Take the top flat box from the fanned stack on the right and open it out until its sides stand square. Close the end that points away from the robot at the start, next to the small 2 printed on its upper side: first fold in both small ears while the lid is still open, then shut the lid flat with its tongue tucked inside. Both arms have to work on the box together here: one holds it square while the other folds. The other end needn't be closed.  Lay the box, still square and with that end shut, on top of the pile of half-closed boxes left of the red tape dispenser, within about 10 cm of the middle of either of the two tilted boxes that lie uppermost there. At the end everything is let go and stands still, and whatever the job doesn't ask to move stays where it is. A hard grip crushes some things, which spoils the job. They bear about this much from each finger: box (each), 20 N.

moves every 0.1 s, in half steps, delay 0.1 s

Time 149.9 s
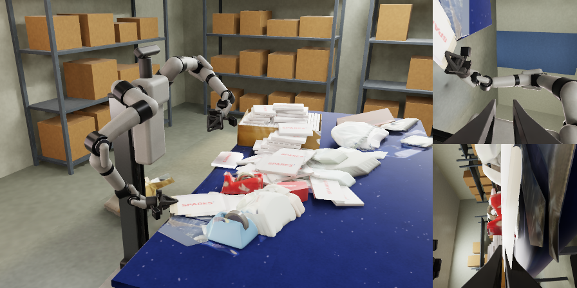C520 R456716648599502514497600508002e383632611 L489645697459526413489404476017e471582794

R501476497
R499462496501484497500
R494458496500468494500
R501444491500460489500
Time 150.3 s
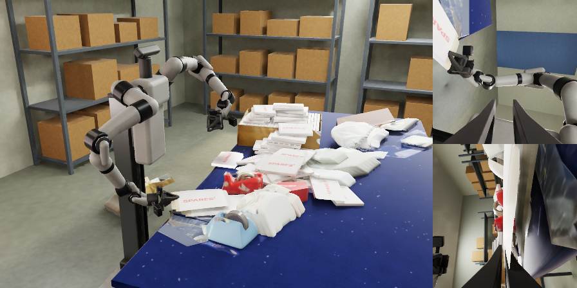C520 R457710649598499521499600510003e384628609 L489645697459526413489404476017e471582794

R505436492502462489500
R515428488502462487500
R523424487503462484500
R532426484503464484500
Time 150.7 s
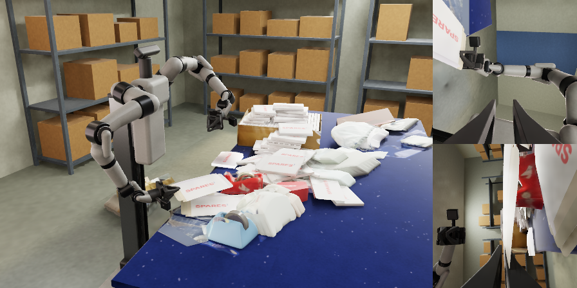C520 R459698649587492548502599512003e388618604 L489645697459526413489404476017e471582794

R537428484503464486500
R541434485503462486500
R546440481503462486500
R551450482504464488500
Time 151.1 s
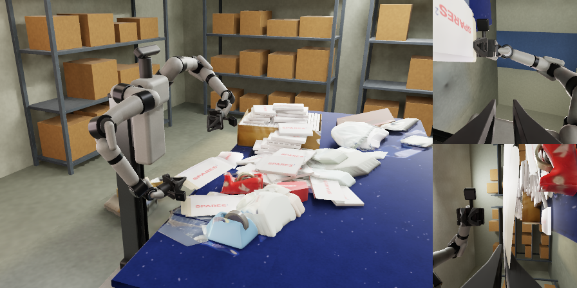C520 R467684646570484570507599516003e393612601 L489645697459526413489404476017e471582794

R551454488506462487500
R547462489507464485500
R543466491507464485500
R525480499505478492500
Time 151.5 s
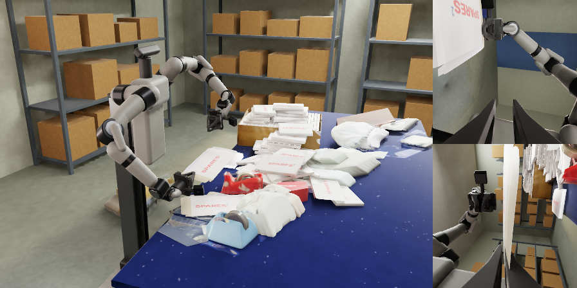C520 R476677643547478586510597520003e399617601 L489645697459526413489404476017e471582794

R513488502505496496500
hold
R496500499
R496498499
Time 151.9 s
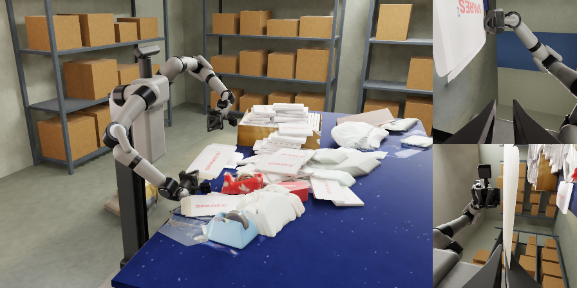C520 R479675643541476588512597521003e403620601 L489645697459526413489404476017e471582794

R496498499
hold
hold
hold
hold
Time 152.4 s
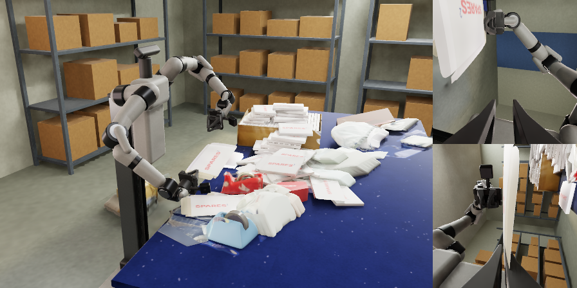C520 R478674643541475588511597523003e403620601 L489645697459526413489404476017e471583794

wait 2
L502528506
L502558512498502501500
L505566515499504503500
L500554500
L500542487
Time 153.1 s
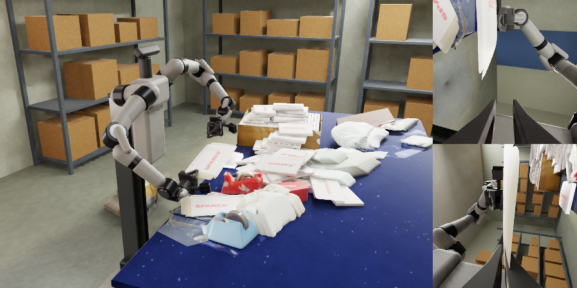C520 R478674643541474588511597523003e403620601 L489655699457525413490403477017e473588793

L500526487
L499516485
L499510479
L498510477
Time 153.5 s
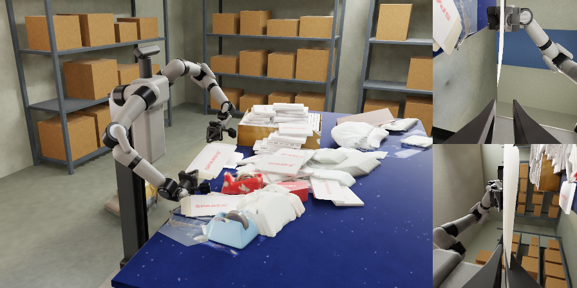C520 R478674643541474588511597523003e403620601 L488660697457525413490403478017e475592792

L495508481
L497506486
L498502488
L498502488
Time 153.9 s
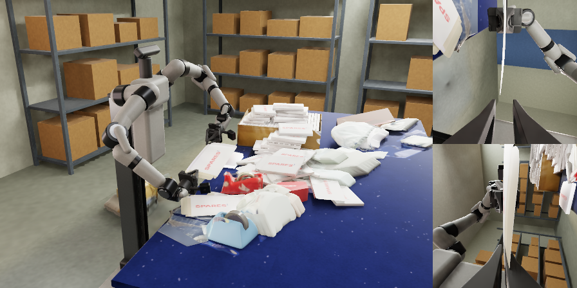C520 R478674643541474588511597523003e403620601 L487661694457525413489403477017e476594791

L498504488
L498504488
L495502487
L497500492
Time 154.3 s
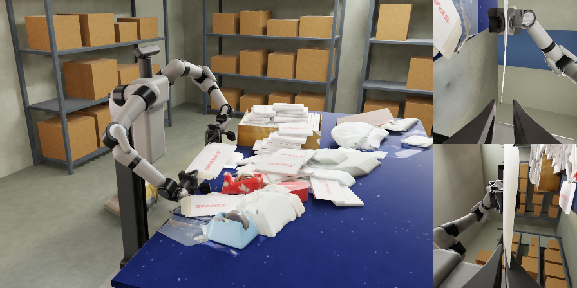C520 R478674643541474588511597523003e403620601 L487662692457525413489403477017e477595791

L498498494
L501498496
L501498496
hold
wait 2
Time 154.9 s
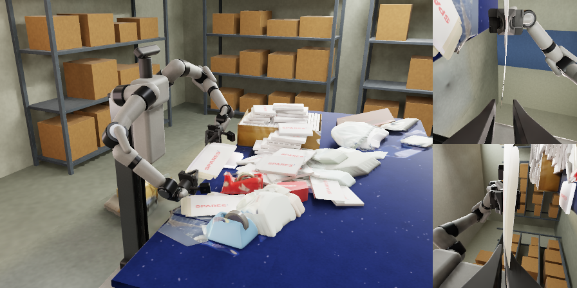C520 R478674643541474588511597523003e403620601 L487662692457525413489403477017e477595791

hold
hold
hold
L500500500500500500488
L500500500500500500488
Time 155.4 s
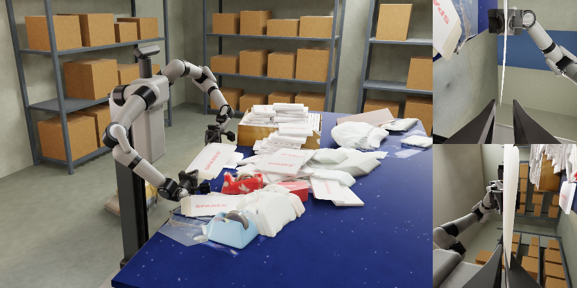C520 R478674643541474588511597523003e403620601 L487662691457525413489403477013e477595790

hold
hold
hold
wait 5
R499492498500500500520 L500500500495502493500
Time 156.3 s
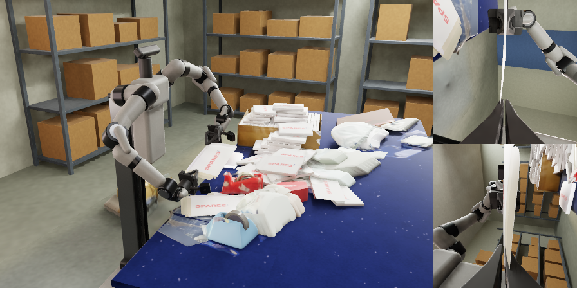C520 R478674643541474588511597523002e403620601 L487662691457525413489403477002e477595791

R499484498500500500520 L500500500493504486500
R501486504500498500513 L499502503477512453500
R505492509 L502502506464520424500
R505496509 L499502509478514451500
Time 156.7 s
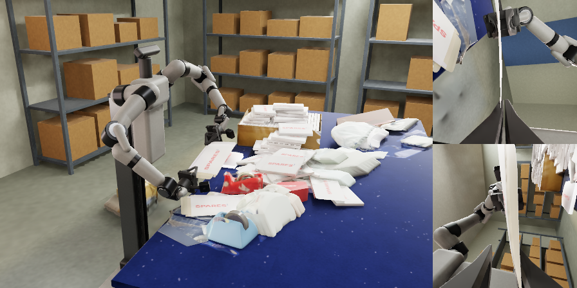C520 R478672643541474587512596524022e402619601 L486662690457524413464407491002e476595792

R506498511 L499502509481512460500
R506500511 L500502506473516444500
R507498512 L498502507469518437500
R505500509 L496504508483510466500
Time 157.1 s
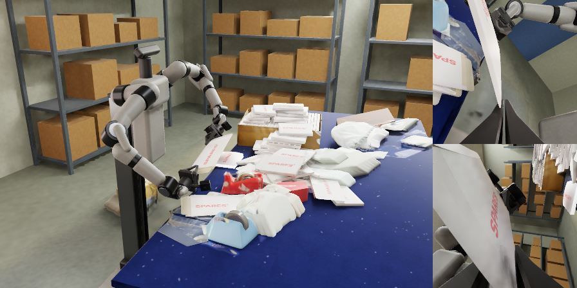C520 R479672644541473587511596524022e403619601 L487661690458525413431429514002e473594794

R505500509 L494504506476514451500
R508500510 L498504505462524418500
R505502509 L493506509462524418500
R505502507 L501510508465520428500
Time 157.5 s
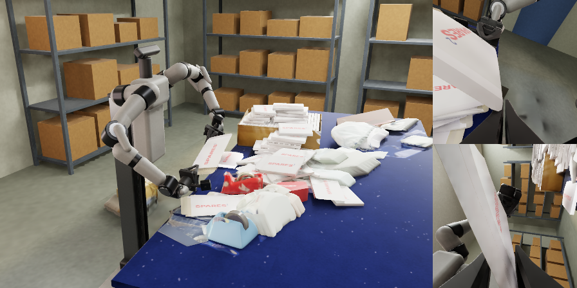C520 R479672645541474587511597524022e403619601 L486661690457524413411473537002e472596795

R505502507 L502510506478512452500
R504502505 L499508503489506474500
R504502505 L501506502496504489500
R502502506e494508500 L503506503
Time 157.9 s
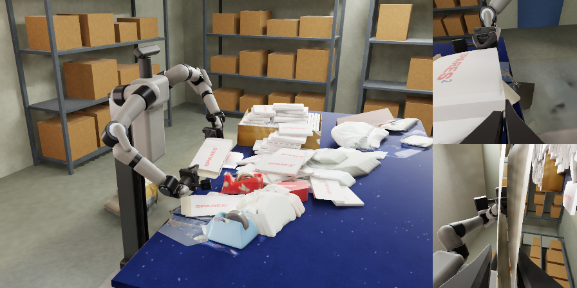C520 R479672645541474587511596524022e403619601 L485661691457523413411507546002e472599795

Re492506501 L503506503
L501506504
R498504501 L501506504
L501506504
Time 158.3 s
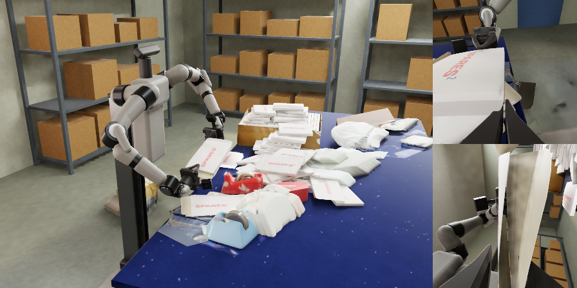C520 R480671646541474587512596523022e402620601 L486661690457523413411508546002e472599795

L501506504
L501504504
hold
hold
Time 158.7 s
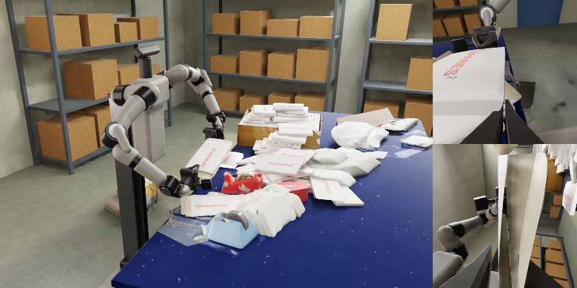C520 R480672646541474587511597524022e402620601 L486661691457524413411508546002e472599795

hold
R500500500500500500495
R500500500498500501495
R500500500500500500492
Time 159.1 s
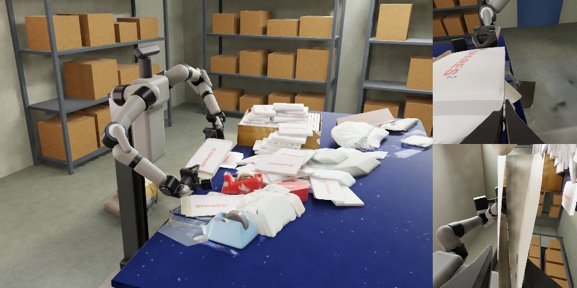C520 R480672646541474588511597523019e402620601 L486662691457524413412508546002e472599795

hold
hold
hold
R500498500500500500506
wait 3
L501500502500500500521
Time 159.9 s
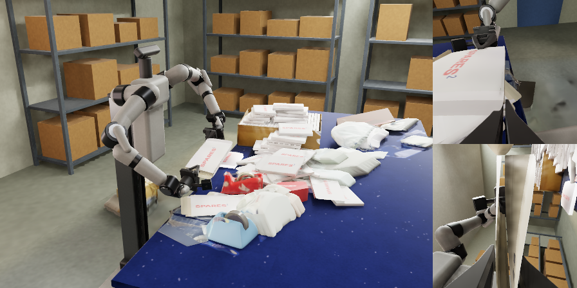C520 R480672646541475588511597523017e402620601 L486662691457524413412508546002e472599795

L502498506500500500521
L515488531500500500512
L526478554
L528484547
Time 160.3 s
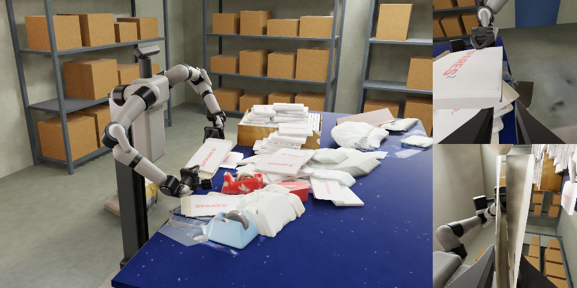C520 R480672646541475588511597523017e402620601 L487660695456524414412508547021e471597796

L509454518
L495418498
L490404491
L490418489
